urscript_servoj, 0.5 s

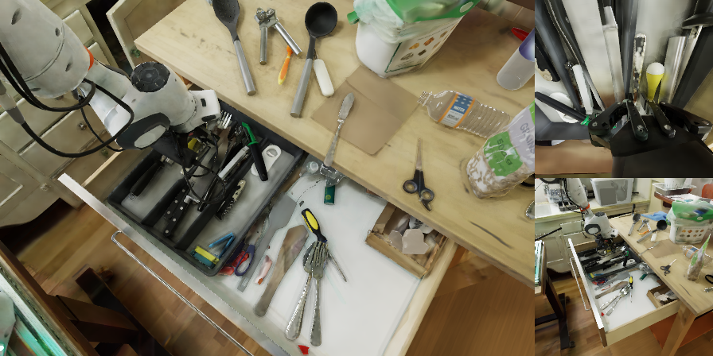R joints 2 46 2 -119 15 179 -22, 617 27 48, 25 5 -97, -16 99 1, 19. Camera 333 -448 850, 34 30 -89, 65 -76 0
servoj([0.0291, 0.7967, 0.0359, -2.0723, 0.2676, 3.1210, -0.3794])
rq_move(198)

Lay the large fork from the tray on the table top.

servoj([0.0255, 0.8034, 0.0405, -2.0680, 0.2676, 3.1297, -0.3804])
rq_move(205)
